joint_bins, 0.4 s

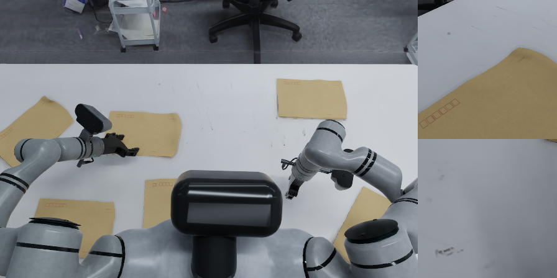R joints 31 85 -121 -112 -124 -97 344, 249 -228 46, 3 -1 -100, -96 29 -3, 47. L joints -7 -79 106 90 104 50 -147, 377 264 49, 45 -38 -81, -65 -76 0, 63. Camera -49 7 944, 45 1 -89, 1 -100 0

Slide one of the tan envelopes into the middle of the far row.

100 120 156 133 128 126 122 183 110 104 112 60 69 127 232 254
